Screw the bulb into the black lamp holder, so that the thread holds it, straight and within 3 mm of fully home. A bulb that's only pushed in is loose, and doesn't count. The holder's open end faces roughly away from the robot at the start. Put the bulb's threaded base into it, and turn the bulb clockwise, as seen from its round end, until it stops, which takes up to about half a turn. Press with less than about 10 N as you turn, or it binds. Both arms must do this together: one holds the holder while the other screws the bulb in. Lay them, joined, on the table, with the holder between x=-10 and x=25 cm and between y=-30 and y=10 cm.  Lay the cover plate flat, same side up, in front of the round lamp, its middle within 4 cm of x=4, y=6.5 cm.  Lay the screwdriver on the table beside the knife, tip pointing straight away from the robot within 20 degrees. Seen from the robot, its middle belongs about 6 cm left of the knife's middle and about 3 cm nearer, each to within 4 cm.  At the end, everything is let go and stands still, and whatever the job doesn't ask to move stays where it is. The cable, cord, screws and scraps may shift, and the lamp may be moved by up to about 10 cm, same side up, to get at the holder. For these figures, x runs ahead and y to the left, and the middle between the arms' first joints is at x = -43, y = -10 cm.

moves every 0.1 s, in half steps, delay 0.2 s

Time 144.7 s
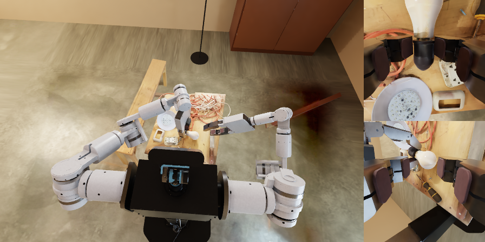C560 R543784397427567513567574492061e634766324 L507808405510599496461500408035e427724374

hold
hold
hold
hold
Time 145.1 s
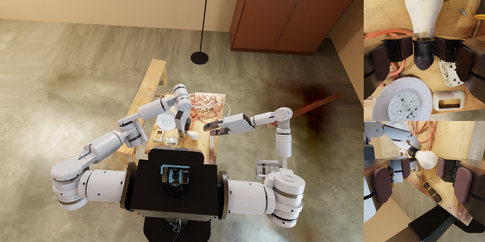C560 R543784397427567513567574492060e634766324 L507808405510599496461500408035e427724374

hold
hold
hold
hold
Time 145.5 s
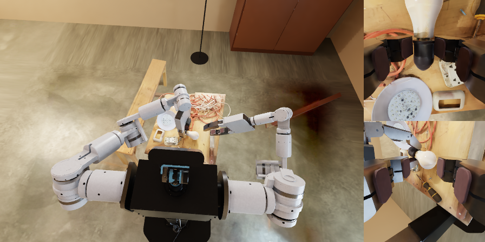C560 R543784397427567513567574492060e634766324 L507808405510599496461500408035e427724374

hold
hold
hold
hold
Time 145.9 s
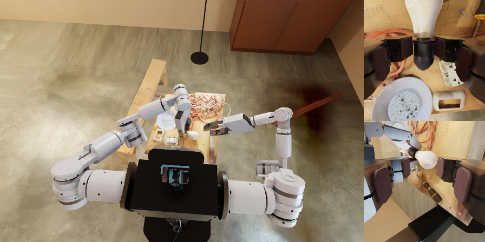C560 R543784397427567513567574492060e634766324 L507808405510599496461500408035e427724374

hold
hold
hold
hold
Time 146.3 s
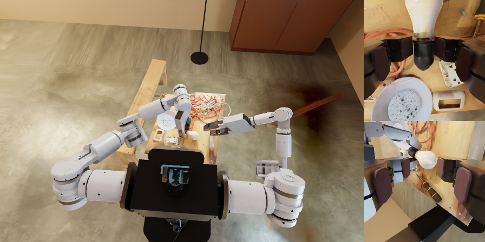C560 R543784397427567513567574492060e634766324 L507808405510599496461500408035e427724374

hold
hold
hold
hold
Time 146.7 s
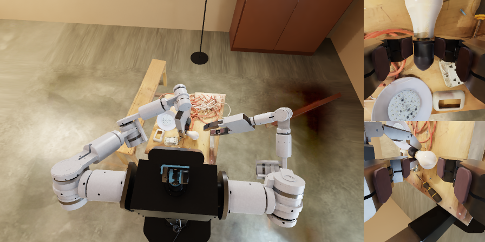C560 R543784397427567513567574492061e634766324 L507808405510599496461500408035e427724374

hold
hold
hold
hold
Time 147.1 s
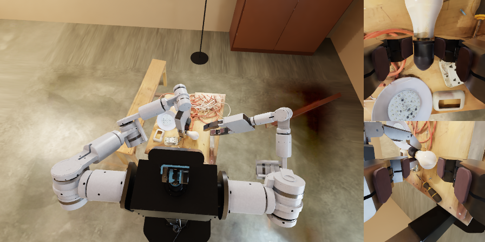C560 R543784397427567513567574492061e634766324 L507808405510599496461500408035e427724374

R500500500500500500505
hold
hold
hold
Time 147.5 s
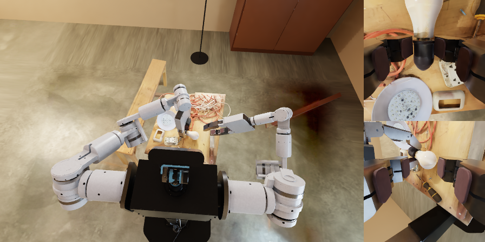C560 R543784397427567513567574492062e634766324 L507808405510599496461500408035e427724374

R500500500500500500505
hold
hold
hold
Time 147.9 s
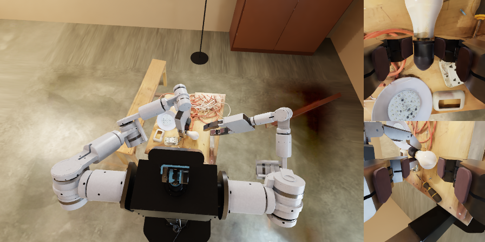C560 R543784397427567513567574492062e634766324 L507808405510599496461500408035e427724374

R500500500500500500505
hold
L502498499499494498500
L503496495499490498500
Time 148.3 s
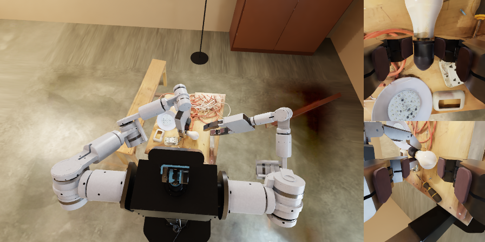C560 R543784397427567513567574492062e634766324 L507808405510599496461500408035e427724374

L507494489500480500500
L511490485497470500500
L513492484497466500500
L514492483497464500500
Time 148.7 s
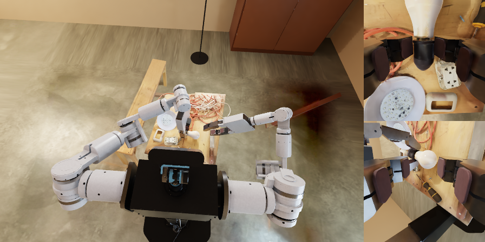C560 R543784397427567513567574492062e634766324 L507807403510599496472499404035e428725374

L510498481497466500500
L508502481497466500500e492510499
L506504482497464500500e490510500
L503504485497464500500
